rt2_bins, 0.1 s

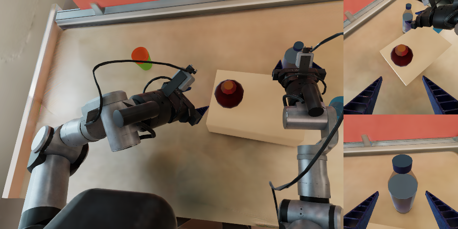R 618 -376 156, 91 -2 -42, -3 -100 -1, 92. L 419 -64 331, 48 -52 -71, -74 -67 0, 80. Camera 159 -167 993, 29 25 -92, 7 -97 -24

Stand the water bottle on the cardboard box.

0 135 127 125 127 129 126 26 128 128 128 128 128 128 55
